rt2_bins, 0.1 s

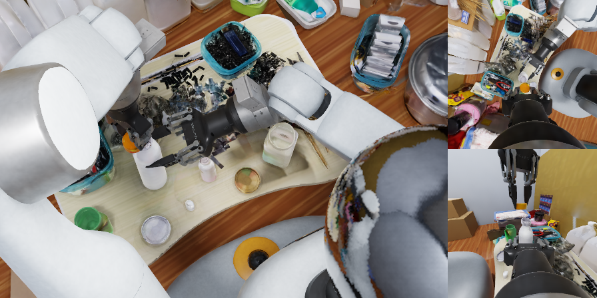R 427 112 142, 16 91 -38, 99 -17 0, 48. L 414 134 251, 0 0 -100, -90 -43 0, 37. Camera -34 177 1230, 35 -16 -92, -43 -90 0

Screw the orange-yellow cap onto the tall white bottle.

0 128 128 128 128 128 128 244 129 128 128 128 128 128 255
